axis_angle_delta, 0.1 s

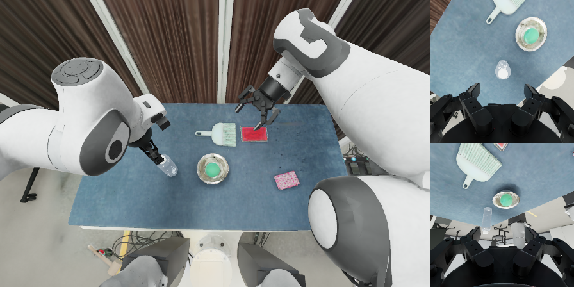R 553 -79 245, -54 54 -65, -71 -70 0, 85. L 405 217 273, 0 1 -100, -70 -71 -1, 85. Camera 223 -1 800, 38 4 -92, 9 -100 -1

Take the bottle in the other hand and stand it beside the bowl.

right position: 0.0 0.0 0.0
left position: -0.1 -0.4 -0.3; rotation: -0.88 0.27 -0.38 0.8; gripper: 8.5
